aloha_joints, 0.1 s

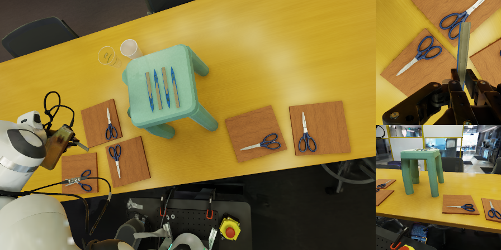R joints 0 23 49 -101 -18 116 -10, 461 432 256, -3 1 -100, -89 45 3, 11. Camera 452 -196 965, 11 22 -97, 3 -98 -22
[-0.008, 0.402, 0.859, -1.765, -0.310, 2.020, -0.169, 0.13]

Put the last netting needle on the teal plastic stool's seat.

[-0.135, 0.232, 0.831, -1.805, -0.195, 1.970, -0.045, 0.00]
